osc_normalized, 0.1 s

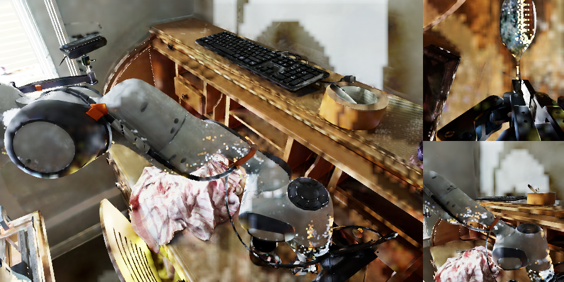R 693 -351 44, 27 -10 -96, -96 8 -28, 8. Camera 298 -472 730, 42 65 -63, 84 -55 0

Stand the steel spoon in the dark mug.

[-0.028, 0.021, 0.074, 0.171, -0.026, -0.131, 0.99]
